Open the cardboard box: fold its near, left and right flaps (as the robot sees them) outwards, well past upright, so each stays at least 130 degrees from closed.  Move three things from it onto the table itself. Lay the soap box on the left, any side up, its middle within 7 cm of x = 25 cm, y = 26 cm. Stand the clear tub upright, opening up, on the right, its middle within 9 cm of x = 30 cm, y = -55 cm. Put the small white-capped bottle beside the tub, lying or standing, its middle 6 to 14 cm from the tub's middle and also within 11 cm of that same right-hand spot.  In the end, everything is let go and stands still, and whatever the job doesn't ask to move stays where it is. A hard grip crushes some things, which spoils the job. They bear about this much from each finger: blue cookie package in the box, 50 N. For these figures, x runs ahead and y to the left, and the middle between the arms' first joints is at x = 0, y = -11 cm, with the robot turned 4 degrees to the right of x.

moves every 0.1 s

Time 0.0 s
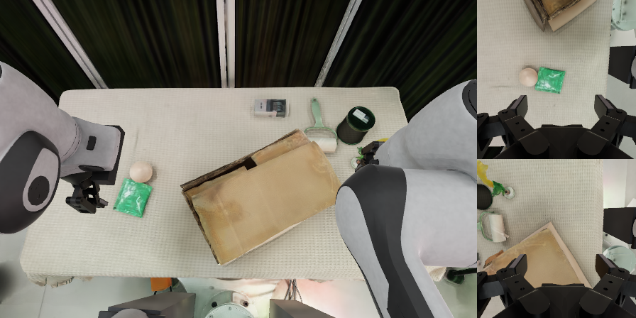C568 R560643286502600501493502400085e552560168 L435646295501600499494499400085e427559179

R513502511500497500460 L511509499496508497460
R526504522500494500460 L521518499492516493460
R537507531499492501460 L531525502488520490460
R537507531499491501460 L531523506488521490460
R532504528499492500460 L536521507488521489460
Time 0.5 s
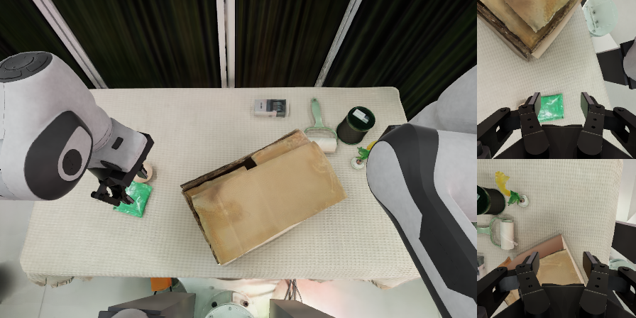C568 R575645297501600501506501400051e554555180 L448657294511597480461486409047e425554195

R530503525499493500460 L539519509489521488460
R516502515500496500460 L544518514490520486460
R506501505500499500462 L547517517491519485468
R498499498500500500470 L550515519491519484478
R499499499500500500479 L552514521490519484488
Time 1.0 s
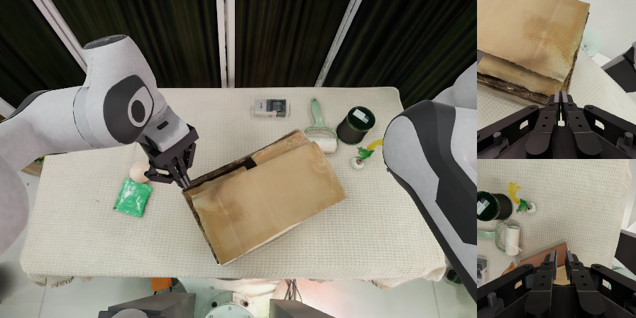C568 R580646302501600501510501401008e556553188 L472666300524587457427487433002e432553225

R500500500500500500488 L551510525491518485500
L549507527491517486500
L544498530494512489500
L541493534496507492500
L534490531498505494499
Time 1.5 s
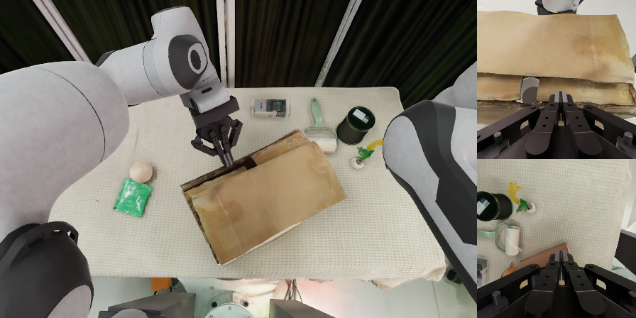C568 R580646302501600501510500401002e556553188 L496667314528576442412497453001e444562250

L530491526498505495499
L515496515499502497499
L504498505
L497500498
hold
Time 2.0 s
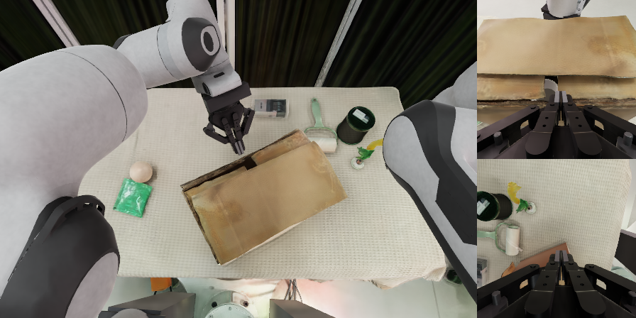C568 R580646302501600501510500401002e556553188 L502666319529574440410500456001e447566256

hold
hold
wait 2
L505512491
L510524481
L513530476
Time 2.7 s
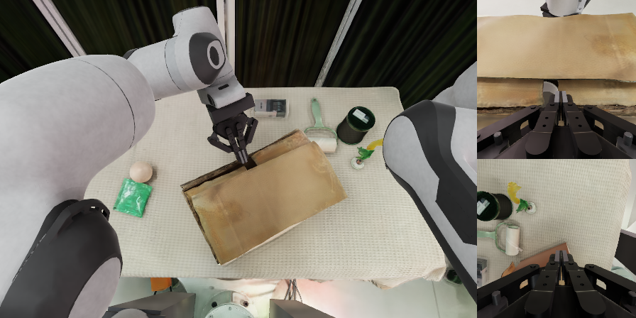C568 R580646302501600501510500401002e556553188 L505672314529574440410500456001e448566255

L511525479
L507510485
L506501486
L507483485
L508470483
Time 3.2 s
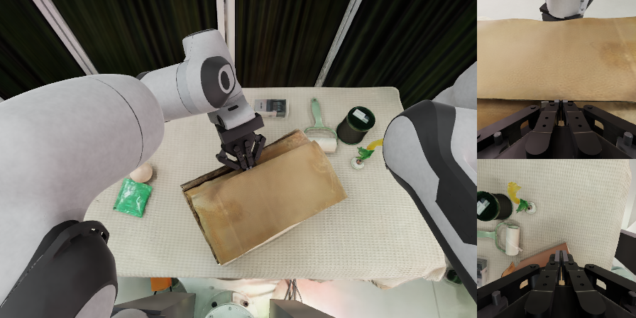C568 R580646302501600501510500401002e556553188 L509673306530574440410500456001e448564250

L509458477
L511455473
L512458465
L513461460
L512472450
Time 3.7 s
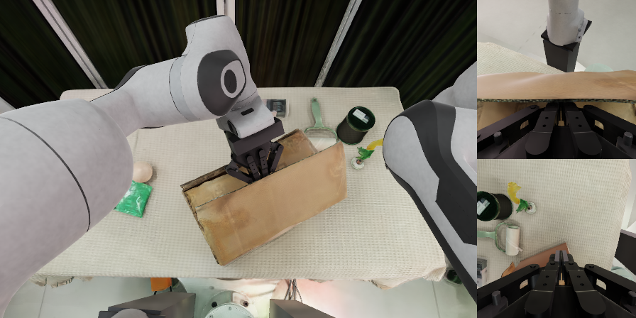C568 R580646302501600501510500401002e556553188 L515652289530574440410500456001e441555233

L511481443
L508494439
L506500439
L499506448500498501499
L494508459500497502499
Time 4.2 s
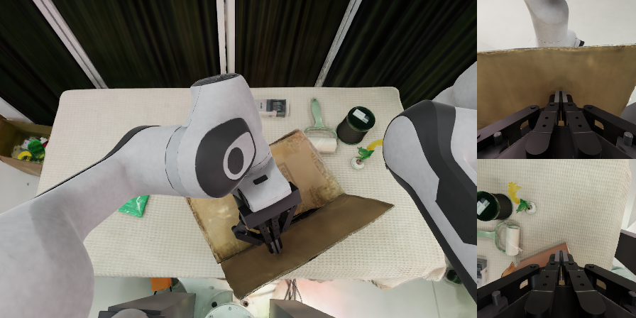C568 R580646302501600501510500401002e556553188 L517650260529574440411499455001e433552213

L475508495500492507499
L459508523501487512499
L446507542501484515499
L445507539500483516499
L448506539501481516499
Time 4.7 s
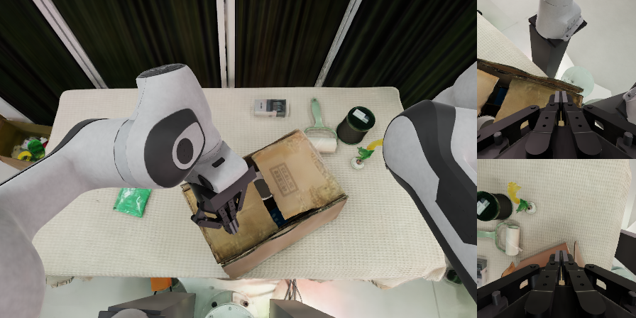C568 R580646302501600501510500401002e556553188 L497654272527581448427482434001e430552209

L449505542502479517499
R480504498502497494499 L448505543502478517499
R460509495505494489499 L450506543502479517499
R438514492507493485499 L450506544502479515499
R437516490508493484499 L449505544502479514499
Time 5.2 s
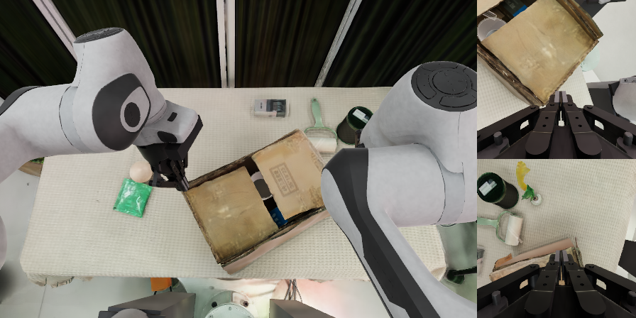C568 R562650301516598508520504402002e553554182 L468657297520590462472469409001e430552213

R438518493506493484499 L456504538502482512499
R436520493505494485499 L463503532502485510499
R438521494504495486499 L483501516501493505499
R438521496505495487499 L494500505
R441527498505494484499 L501499498
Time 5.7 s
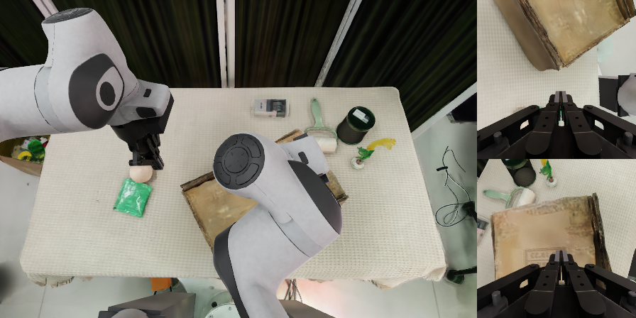C568 R528661297540589520535505406002e546554187 L456659308516593468491469405001e430552219

R444530500505493481499
R455532502504494480499
R464529505504494482499
R483516505503497490499
R495505502
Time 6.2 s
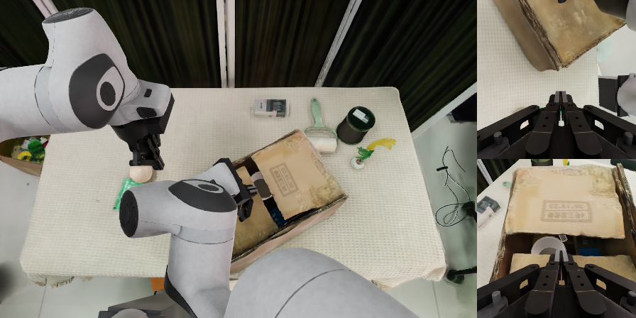C568 R510674298560574530545500411002e540554213 L456658308516593468491469405001e430552219

R504494502
R501497499
R500502498
hold
hold
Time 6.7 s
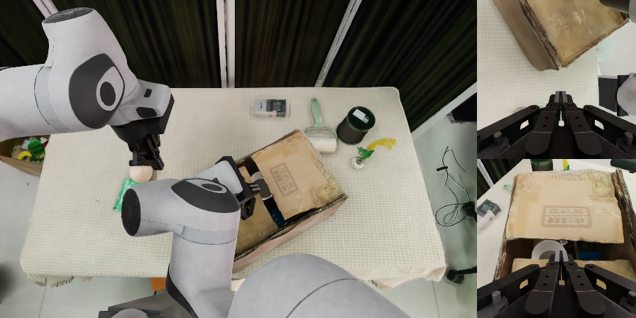C568 R510673298560574530545500411002e540554212 L456658308516593468491469405001e430552219

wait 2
R508510505
R517521510
R520526513
R517522511
R511500508
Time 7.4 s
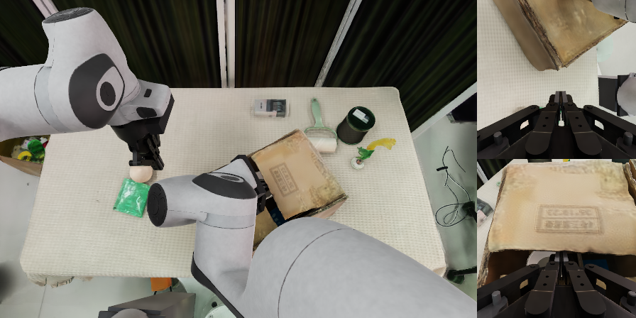C568 R518682302560575529544500410002e541554218 L456658308516593468491469405001e430552219

R510485505
R513466507
R517458507
R525454509
R529455509
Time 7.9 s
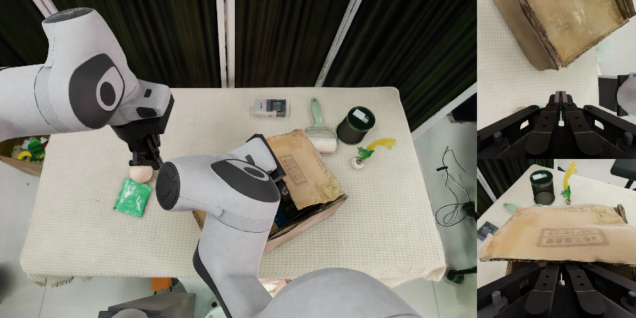C568 R527663307560574530544500410002e541553202 L456658308516593468491469405001e430552219

R540463510
R547471511
R555484511
R555489512
R556496507
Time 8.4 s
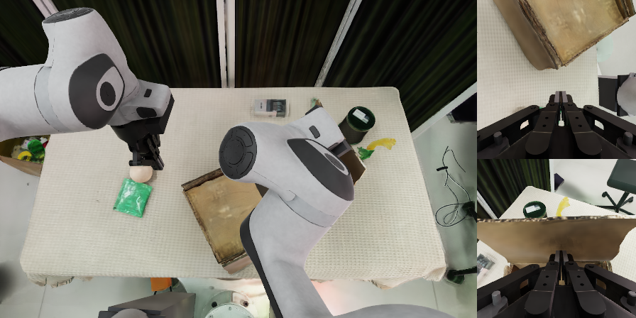C568 R553651312560574529544500410002e543554189 L456658308516593468491469405001e431552219

R558503502
R552509492494497507499 L518504496500497506499
R546510486489495515499 L536508492500495513499
R535506476486493521499 L557512488500494518499
R527506469485492523499 L560513488499493519499
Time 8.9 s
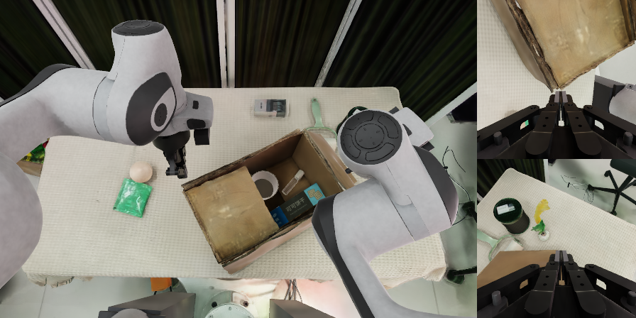C568 R578656305540590519550496414002e549554184 L472661303500595468505468405001e435553221

R518507463485491524499 L558513494500492521499
R518505463485491524499 L560511498501491523499
R514504467487492522499 L563508501502491525499
R510502472488492521499 L562507504502491526499
R504500486494495512499 L562506508504491526499
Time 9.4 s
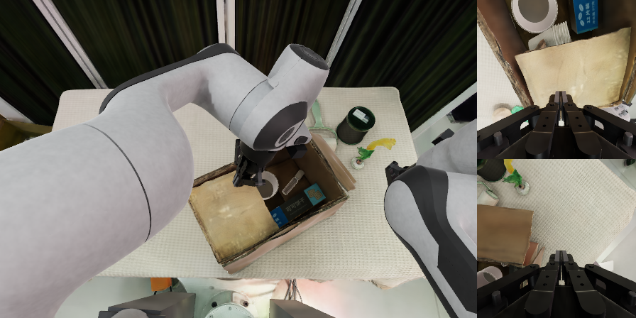C568 R586658287501600500563500422002e559556177 L503667300464588469533481407001e450560241

R500499497498499504499 L563505509506492525499
R496501502 L554503508506494520499
R498501500 L545501507505494516499
L521499506502496508499
L507499504
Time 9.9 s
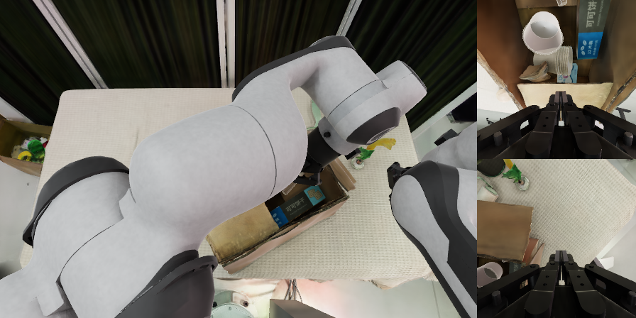C568 R585658287500600499563500422002e560556177 L525669303443577472544500410001e471578256

L498499501
hold
L502502498
L502503498
hold
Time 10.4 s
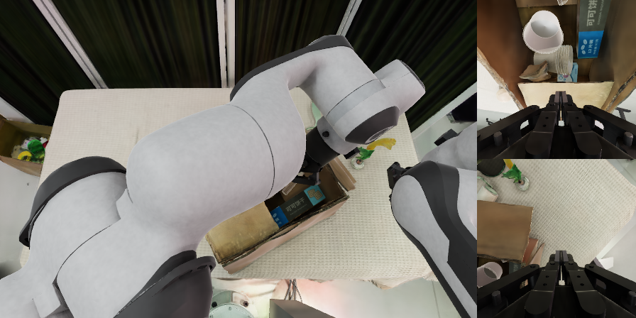C568 R585658287500600499563500422002e560556177 L524669302443578472544500410001e471578256

hold
hold
L494514497
L489528494
L484539491
L484537491
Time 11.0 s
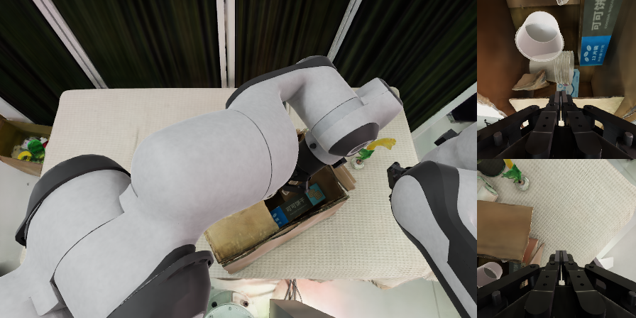C568 R585658287500600499563500422002e560556177 L520681300443577471544499410001e470578257

L485528492
L485525492
L487512494500501501499
L488501495500501502499
L489479496498501507499
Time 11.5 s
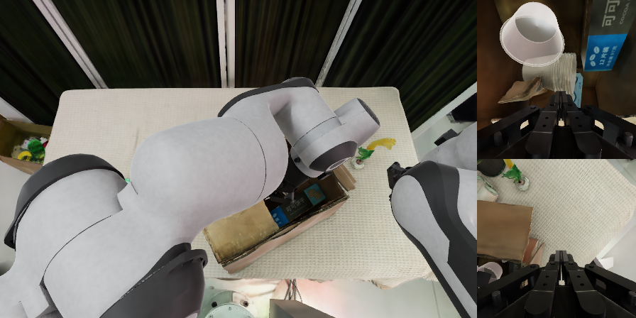C568 R585658287500600499563500422002e560556177 L513688297442576471544500410001e468576256

L487464495495500510499
L485454493495500510499
L482453491496500508499
L472455485498500504499
L467458482
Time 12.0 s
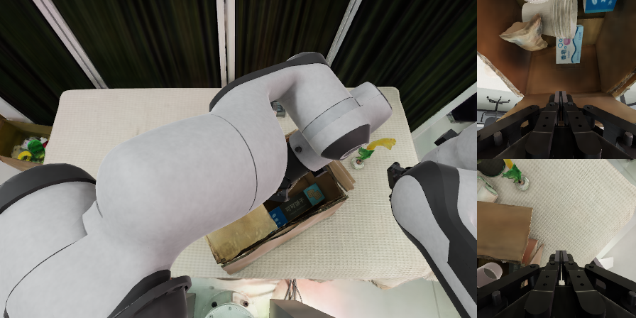C568 R585658287500600499563500422002e560556177 L503665292432565466544500410001e464570250

L456465478
L451471475
L448484472
L449492473
L449501474
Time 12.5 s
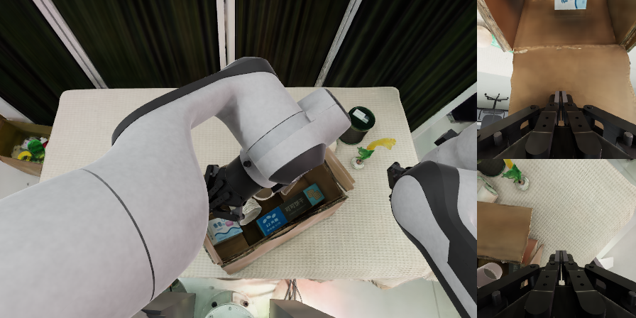C568 R585658287500600499563500422002e560556177 L478654279432565466545500410001e448556231

L450507475
L472507485
L492503495
L504499502
hold
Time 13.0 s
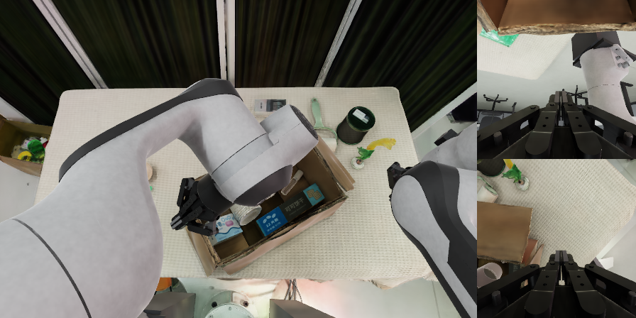C568 R585658287500600499563500422002e560556177 L468655275433566466544500410001e441553222

hold
hold
hold
L513510504501501498540
L528521508503501495540
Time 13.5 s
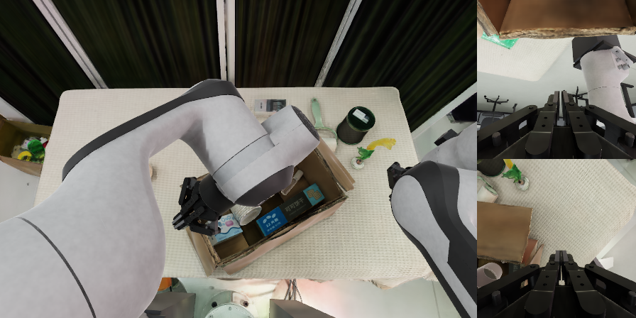C568 R585658287500600499563500422002e560556177 L471658276434568468544500410009e443554224

L542535512504500493540
L545539513504499493540
L544542514504499492540
L542543513504500492540
L535547510505500490533
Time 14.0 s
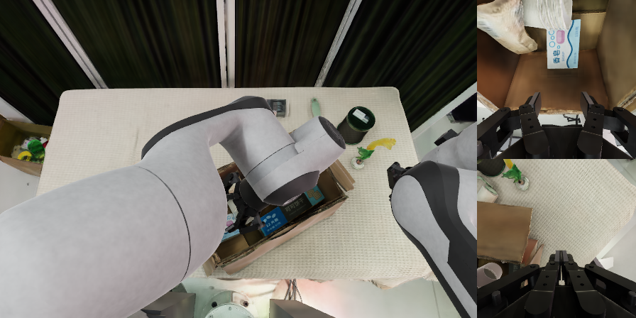C568 R585658287500600499563500422002e560556177 L493679282445579474544501410056e452559237

L529551508506500489524
L508544501504500493515
L492537495502500498505
L491519497
L498506501
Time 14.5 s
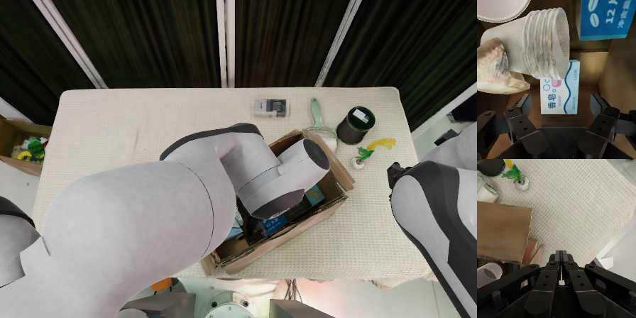C568 R585658287500600499563500422002e560556177 L496697282452585477544501410075e456562242

L502497502
L500498500
hold
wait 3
L495511498499500500500
L489522495
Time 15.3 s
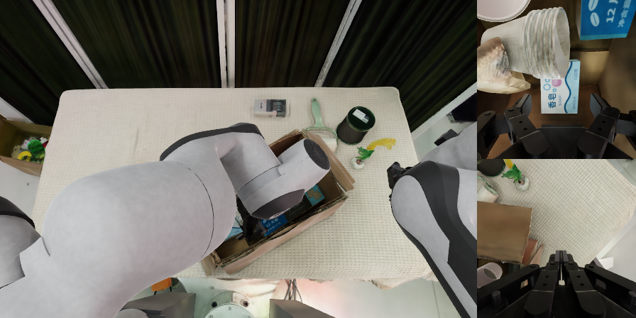C568 R585658287500600499563500422002e560556177 L495699281451584477544501410075e456562243

L486528495498501500500
L488525496
L493516498
L494513497
L496508498500500500460
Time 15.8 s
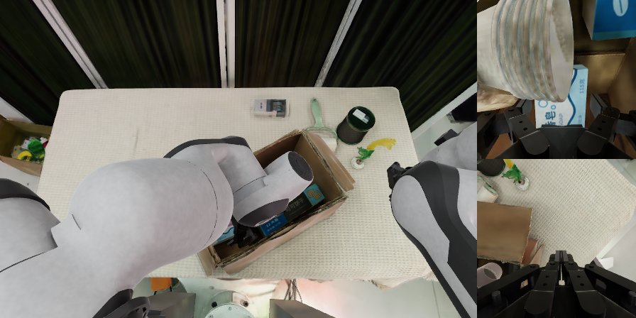C568 R585658287500600499563500422002e560556177 L489708279451584476543499410073e457565247

L499503500500500500460
L501500502500499500460
L501500501500499500460
L500501501500500500460
L500501501500500500460
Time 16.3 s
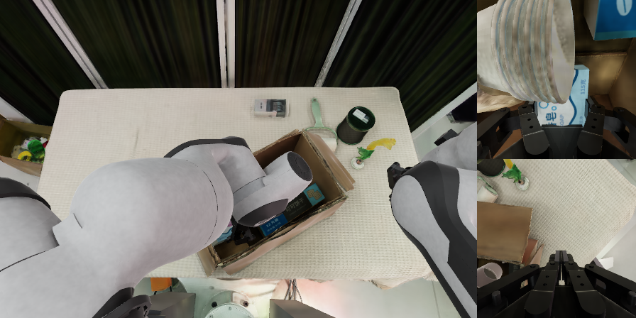C568 R585658287500600499563500422002e560556177 L489708279451584476543499410052e457564246

L500488501500500500460
L500476500500500500460
L501463500
L504461500
L506460501
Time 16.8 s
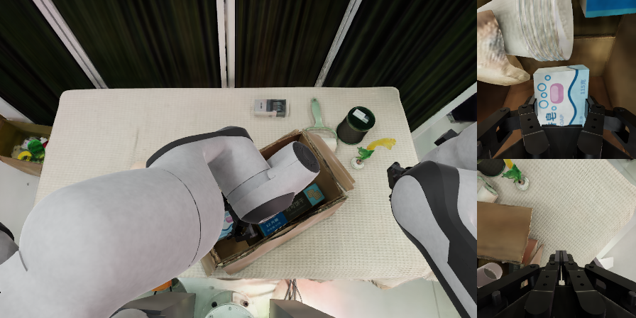C568 R585658287500600499563500422002e560556177 L490695280451584477543500410052e453560239

L508457504
L508453504
L508454504
L504475501
L502493499
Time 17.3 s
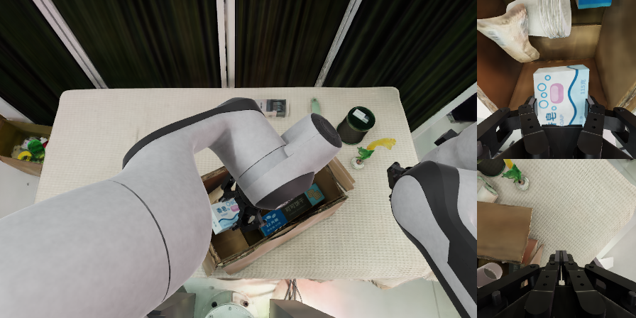C568 R585658287500600499563500422002e560556177 L493676282451584476543500410052e449556232

L499504497
hold
L501497499
L501497499
L501498498
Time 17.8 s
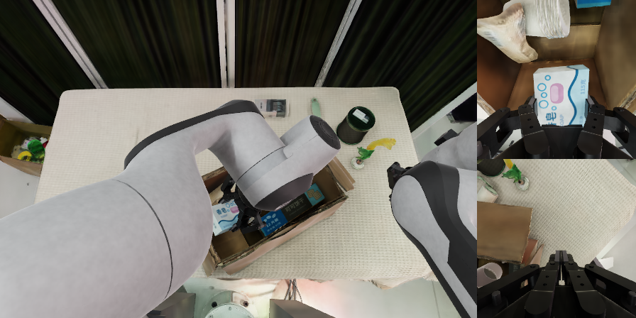C568 R585658287500600499563500422002e560556177 L493677282451584476543500410052e447556230

hold
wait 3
L482488504505500490490
L464477507509500481490
L444472507513500474490
L444480503513500474490
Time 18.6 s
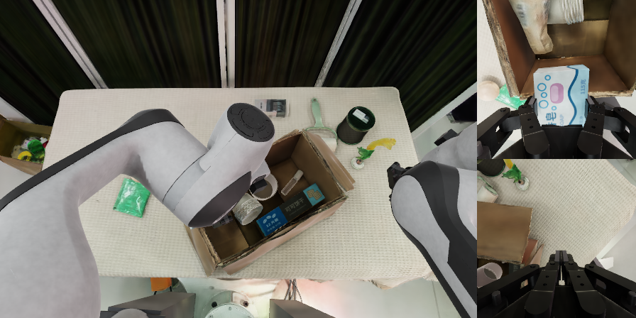C568 R585658287500600499563500422002e560556177 L478667285476596488544499410052e432552208

L448493505510500481490
L445496505506501488490
L445502506502501497490
L444506506499500502490
L442516505497500505490
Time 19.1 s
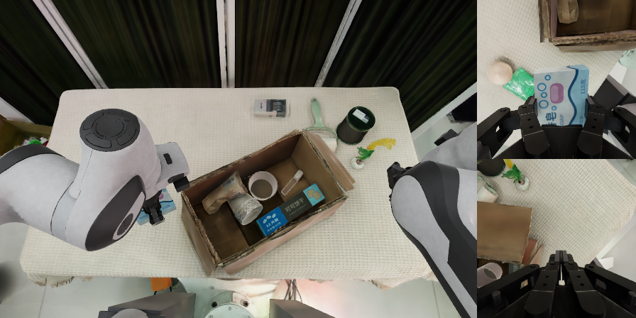C568 R585658287500600499563500422002e560556177 L449667288488599493544499410052e422556189

L441521506498501505490
L439527505499501505490
L440528504498500505490
L439527505498500505490
L439527506498501505490
